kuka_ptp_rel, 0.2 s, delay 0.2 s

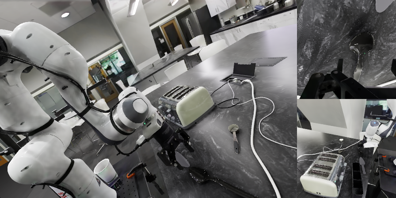R joints -8 5 -8 -156 -77 165 120, 391 -102 93, 16 -32 -93, 89 46 0, 80. Camera 326 -534 512, 12 95 -30, 84 -26 -48

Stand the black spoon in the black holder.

PTP_REL {A1 -0.15, A2 -0.01, A3 0.11, A4 -0.01, A5 0.09, A6 -0.01, A7 -0.14}
GRIP(80.0)
